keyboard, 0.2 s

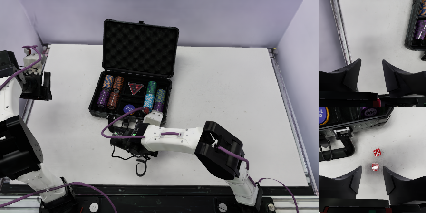R -33 919 393, 18 78 60, 94 4 -33, 55. L -428 803 538, 7 83 56, 99 -1 -11, 57. Camera 954, 1 85 52, 100 -1 0

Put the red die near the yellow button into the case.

R> d1 f1 x1 L> x1
